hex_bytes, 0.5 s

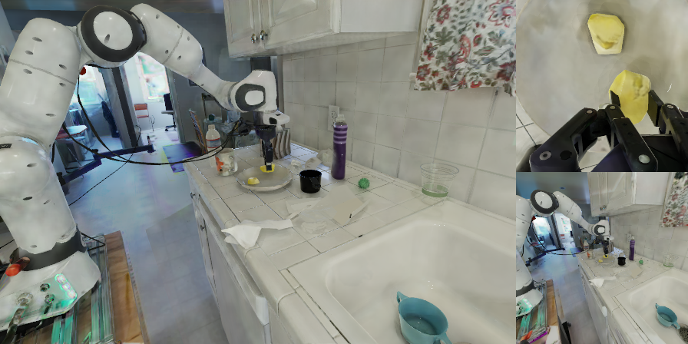R 15 344 916, 1 100 1, -9 0 100, 33. Camera 614, -3 37 93, 100 7 0

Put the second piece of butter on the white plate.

7FA8558E6800800800A01
